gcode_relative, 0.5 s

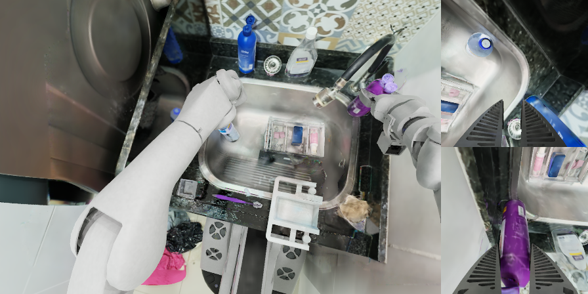R 759 -242 374, 72 2 -69, -8 100 -5, 62. L 749 174 304, 52 -2 -85, 69 60 41, 35. Camera 354 65 1027, 23 16 -96, 22 -97 -11

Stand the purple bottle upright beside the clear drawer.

T1 G91 G1 X-54.3 Y14.5 Z25.8 A-4.1 B-7.6 C6.7 S21.2
T2 G91 G1 X0.0 Y0.0 Z0.0 A0.0 B0.0 C0.0 S35.6
